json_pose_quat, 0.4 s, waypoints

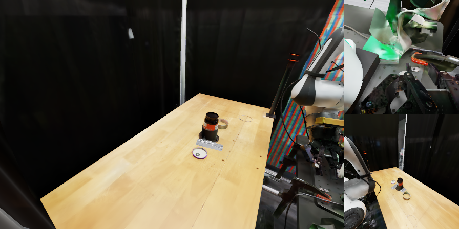R 146 76 49, -27 74 -62, 94 34 0, 37. Camera 350 662 470, 56 -66 -49, -77 -64 0
{"arm": {"position": [0.146, 0.076, 0.049], "rotation": [0.359, -0.516, -0.736, -0.251], "gripper": 0.037}}

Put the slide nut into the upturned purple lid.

{"arm": {"position": [0.136, 0.096, 0.014], "rotation": [0.361, -0.513, -0.737, -0.251], "gripper": 0.036}}
